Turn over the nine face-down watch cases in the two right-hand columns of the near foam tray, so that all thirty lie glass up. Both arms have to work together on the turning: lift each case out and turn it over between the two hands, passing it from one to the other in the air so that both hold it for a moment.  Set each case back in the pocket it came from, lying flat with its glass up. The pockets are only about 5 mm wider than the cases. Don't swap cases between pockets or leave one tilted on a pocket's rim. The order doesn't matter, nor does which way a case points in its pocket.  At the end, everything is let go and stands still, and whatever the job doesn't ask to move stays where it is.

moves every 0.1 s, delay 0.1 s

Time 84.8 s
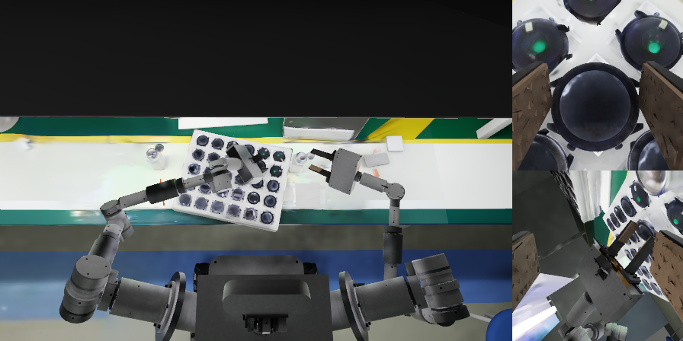C571 R555795363418530549500585447064e615795238 L512824368549582529550500414047e391772310

hold
hold
hold
L501502500
L501503500
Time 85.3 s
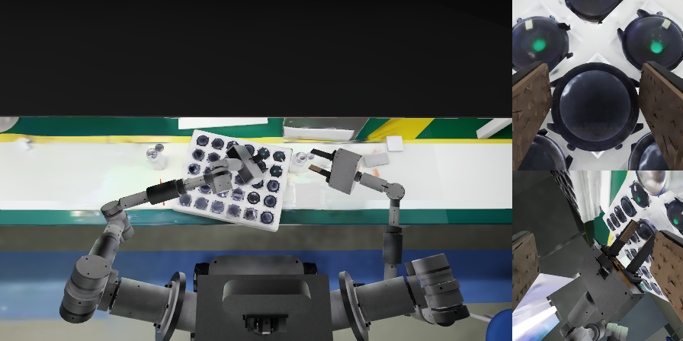C571 R555795363418530549500585447064e615795238 L512825368549582530552500414047e391773310

L501504500500499500490
L502506500
L502507500500498500490
L501507500
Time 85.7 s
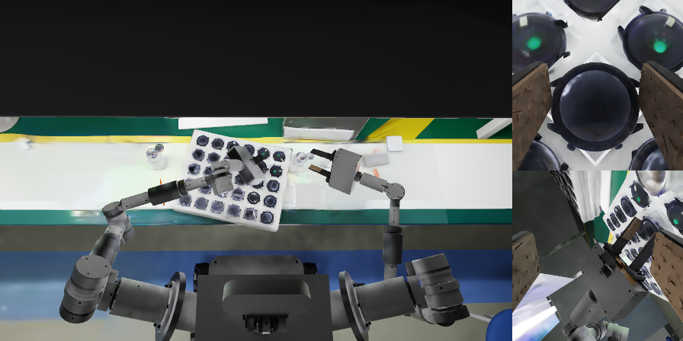C571 R555795363418530549500585447064e615795238 L512827368549582531553500415047e392773309

L500506500500499500490
L500504500
L500501500500499500514
L500500500500499500510
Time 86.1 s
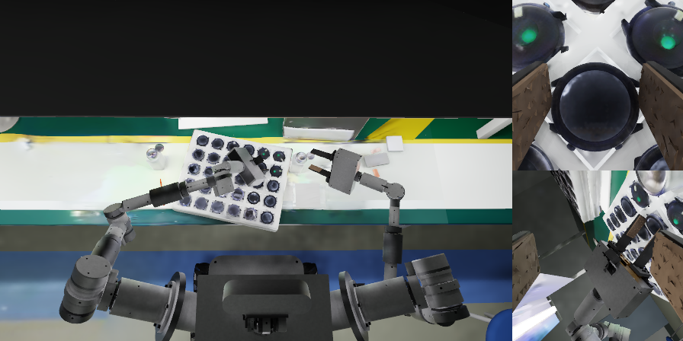C571 R555795363418530549500585447064e615795238 L512829368548582532554500416051e392774308

hold
hold
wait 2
L501494499
L501487499
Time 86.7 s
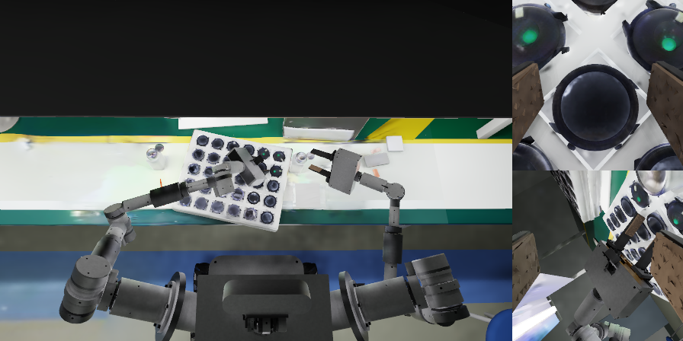C571 R555795363418530549500585447064e615795238 L512829368548582532555500416057e393774308

L508479498500502500500
L516473496500504500500
L523478495500505500492
L527487493500505500492
